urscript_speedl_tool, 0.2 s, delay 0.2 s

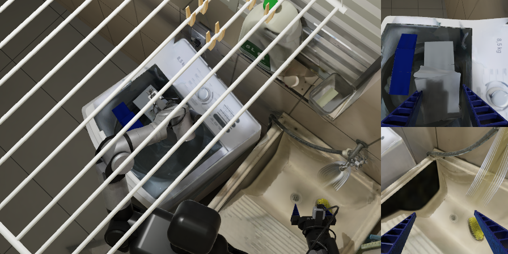R 469 1895 156, -2 60 80, 100 3 0, 103. L -108 1829 543, -31 82 47, 72 -12 69, 67. Camera 2201, 0 97 24, 100 0 0

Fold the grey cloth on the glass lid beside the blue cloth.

speedl(in_tool([0.000, 0.000, 0.000, 0.00, 0.00, 0.00]), a=5) # right
rq_move(0) # right
speedl(in_tool([0.030, -0.005, 0.054, 0.01, -0.15, 0.01]), a=5) # left
rq_move(191) # left
